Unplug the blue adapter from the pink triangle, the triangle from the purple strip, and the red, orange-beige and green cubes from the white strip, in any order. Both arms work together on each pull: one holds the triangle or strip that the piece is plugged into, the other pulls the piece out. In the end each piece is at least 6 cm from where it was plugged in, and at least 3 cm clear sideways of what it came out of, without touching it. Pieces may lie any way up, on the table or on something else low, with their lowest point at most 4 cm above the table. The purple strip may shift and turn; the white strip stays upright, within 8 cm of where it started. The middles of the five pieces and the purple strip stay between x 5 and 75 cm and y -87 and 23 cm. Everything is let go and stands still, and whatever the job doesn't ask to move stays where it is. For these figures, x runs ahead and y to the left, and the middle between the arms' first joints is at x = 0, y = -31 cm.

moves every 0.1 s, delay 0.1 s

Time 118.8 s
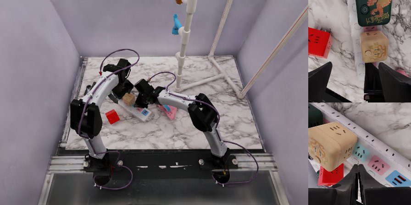C560 R469720374455581539582555481000 L451703377476595521566500575082

R498499499 L516502508491494490500
R498499499 L510499504494495492500
R498499500 L508499503495496494500
L507498503496496494500
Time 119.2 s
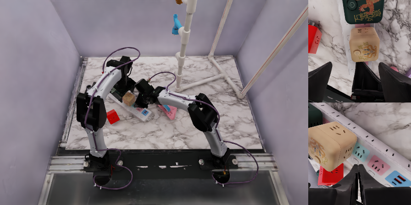C560 R469720374455581538582555481000 L456706380483598512562501578082

L506497504497497495500
L505499505497497495500
L505499504497497496500
L504498504497497496500
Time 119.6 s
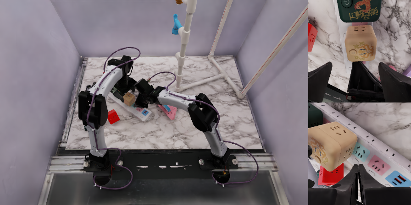C560 R469720374455580538581555481000 L457707381485598510561501579082

L504498505498497496500
L504498504497497496500
L503497503498498496500
L502496502499498497500
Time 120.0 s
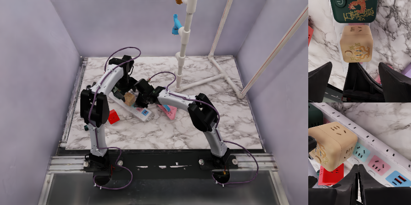C560 R469720374455580539581555481000 L459708382487599508560502580082

L500495500499498498500
L500494500
L499494500
L499494500
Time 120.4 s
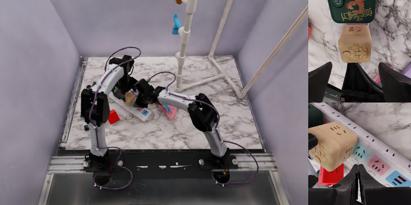C560 R469720374455580539581555481000 L459708383488599507559502580082

L499495501
L500497500
hold
hold
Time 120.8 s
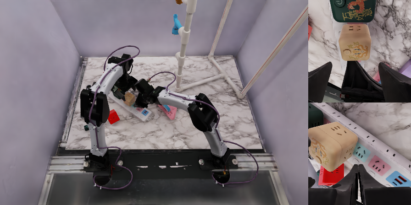C560 R468720374455580539581555481000 L459706383489599507558501581082

hold
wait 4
R499505500499499500500 L499512501
R498510501499497500500 L497524502500499500500
R498515500 L496536502
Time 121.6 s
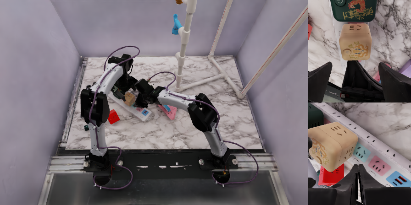C560 R468721374455580539581555481000 L459707383489599506558502581082

R498518498 L495544503500498500500
R503518496499498498500 L496539506
R507519493497498496500 L497534508503499499500
R512523490496498494500 L499522507503499499460
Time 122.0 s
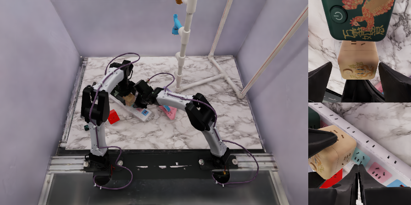C560 R467724375454580539581555482000 L458718382488599503557504582082

R515528488494498492500 L499513505503499499460
R518530486494498491500 L499507504502500499460
R520534484493498490500 L499506502501500500460
R522537483492498488500 L500499500501500500460
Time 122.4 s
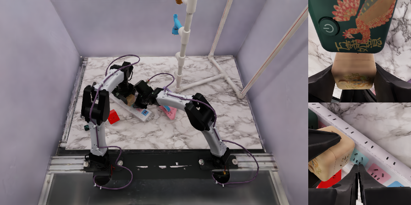C560 R467725375454580538581555482000 L458721383489599505557502582058

R524541481491498487500 L502492499501500500460
R526543480491498486500 L502479499
R528546479490498485500 L501466499
R529548479490498484500 L501455501503500502490
R530549478489498484500 L501446501505500503490
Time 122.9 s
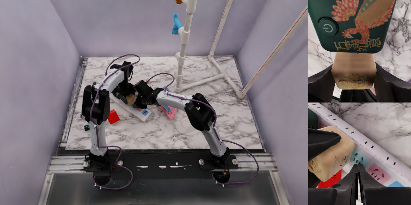C560 R467724375454580539581556482000 L458721383488599503557504582058

R532551477489498483500 L502440500507500503490
R534554474487498481500 L503443498507500501490
R537558471486498480500 L506450496506501499490
R541563469485498478500 L509456494505501497490
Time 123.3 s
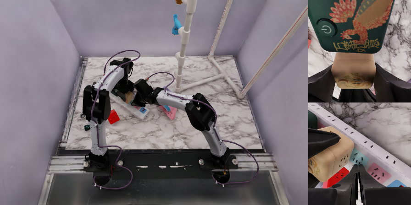C560 R464721378449575542578561485000 L455715385481598505555507583058

R542566468484498477500 L510459493505502496490
R543566468484498477500 L511460493505502496490
R543566468484498477500 L511460493505502495490
R543566468484498477500 L511460493505502495490
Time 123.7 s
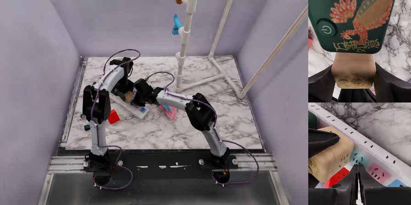C560 R464720378449575542578561485000 L455715385480598505555507583058

R543567468484498476500 L511461494505502495490
R543568468484498476500 L510465494505502495490
R534550475488498482500 L501481495504501501490
R533549475488498482500 L491506497499499507490
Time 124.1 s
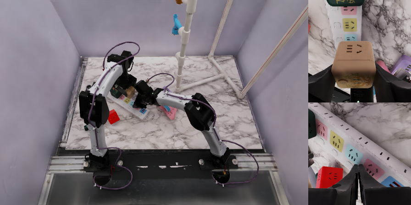C560 R466725376452579539580557483000 L460696383489598515558494581058

R533549475488498482500 L490519503496498510490
R533549475488498482500 L491518507498498510490
R533549475488498482500 L490515510500498511490
R533549475488498482500 L489516511500498511490
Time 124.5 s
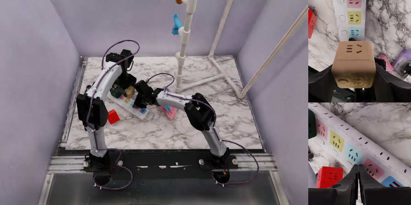C560 R466725376452579539580557483000 L461694381487598514558496582058

R533549475488498482500 L488515512500498511490
R533549475488498482500 L488515512501498511490
R533549475488498482500 L489518513500498510490
R533549475488498482500 L489522512499498510490
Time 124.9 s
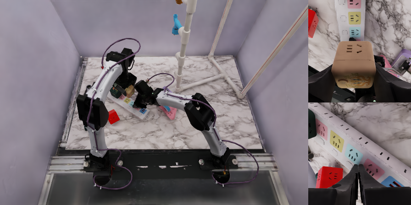C560 R466725376452579539580557483000 L460692380484597516558497582058

R533549475488498482500 L489522512499498509490
R533549475488498482500 L489523513499498508490
R533549475488498482500 L490524513499498508490
R533549475488498482500 L490524514499498508490
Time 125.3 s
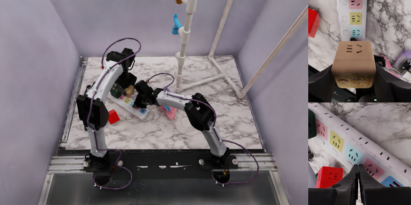C560 R466725376452579539580557483000 L460692380482597516557497582058

R533549475488498482500 L491524513499498507490
R533549475488498482500 L493521511499499505490
R533549475488498482500 L495513507
R533549475488498482500 L497505503
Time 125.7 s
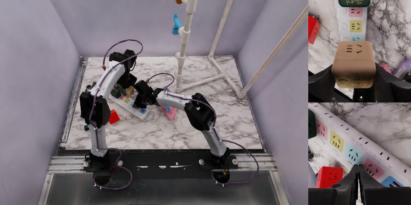C560 R466725376452579539580557483000 L458697383477596514557501582058

R533549475488498482500
R533549475488498482500 L499500499
R533549475488498482500 L499500498
R533549475488498482500 L499501498
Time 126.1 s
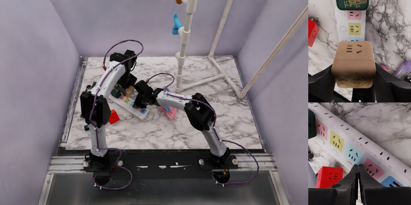C560 R466725376452579539580557483000 L458697384476596515557501582058

R533549475488498482500 L499500498
R533549475488498482500 L499500498
R533549475488498482500
R533549475488498482500
R533549475488498482500
R533549475488498482500
R533549475488498482500 L501499498
R533549475488498482500 L501499498
R533549475488498482500
R533549475488498482500 L501499498
R533549475488498482500
R525537481491499486500 L498499508503504501490
R518525487494499490500 L496499517505509503490
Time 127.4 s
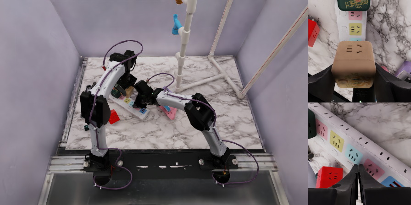C560 R466725376452579539580557483000 L458698384476596515557501582058

R517523488494499491500 L496499519506509503490
R510511493496500495500 L493499532510513505490
R503500498499500498500 L490499543513516507490
R502498499499500499500 L490499542513515506490
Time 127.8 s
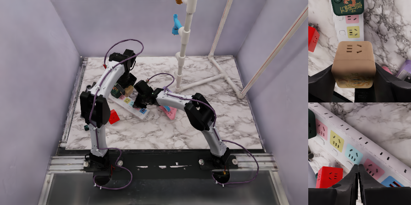C560 R466725376452579539580557483000 L457698387476595521565500576058

R502498499 L489499550515517507490
R502498499 L489496555517519508490
R502498498 L491495549516516507490
R502498499 L491494554517517507490
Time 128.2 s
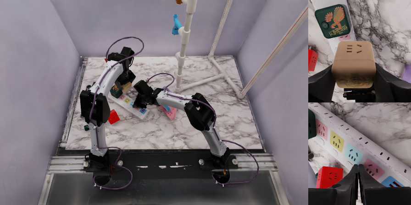C560 R466725376452579539580557483000 L453699397476592532577497564058

R502498498 L490493557518518508490
R502498498 L492493551517515507490
R502498499 L491493556518517507490
R502498499 L491492559519518507490
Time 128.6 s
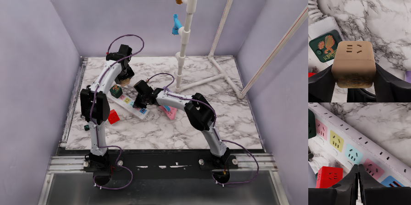C560 R466725376453579539581556483000 L451700407478587544585495552058

R501498499 L492493553517516506490
L492498556518517506490
L494500558518518506490
L498500554518517504490
